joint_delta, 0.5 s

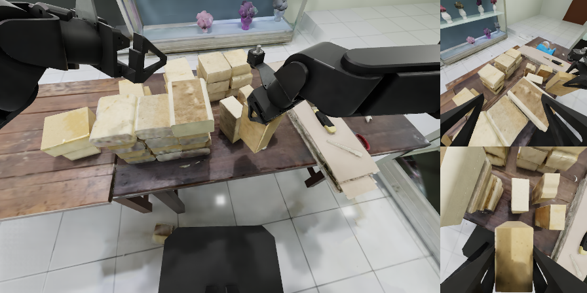R joints -77 36 94 -126 -80 -58 62, 495 -86 232, 31 21 -93, 54 -84 -1, 46. L joints 46 -53 -42 130 65 25 -55, 538 162 359, 70 -50 -51, -58 -82 1, 99. Torso joints 59. Base. Camera 215 25 545, 51 -3 -86, -2 -100 2

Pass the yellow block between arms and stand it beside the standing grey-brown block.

R568496532543533528430497 L500500502500500500500501
